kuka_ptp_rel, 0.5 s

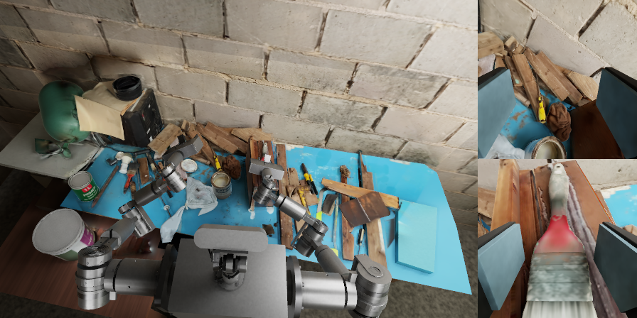R joints 147 -105 27 59 0 -75 -104, 609 -112 256, 78 3 -63, -10 -98 -17, 51. L joints -131 -87 145 -108 11 88 -81, 604 227 396, 87 -10 -48, 15 -88 46, 60. Camera -150 -22 1362, 57 2 -82, 6 -100 2

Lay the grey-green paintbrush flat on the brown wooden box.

R: PTP_REL {A1 2.35, A2 1.37, A3 3.06, A4 10.59, A5 2.02, A6 -10.54, A7 -3.49}
R: GRIP(81.6)
L: GRIP(60.2)
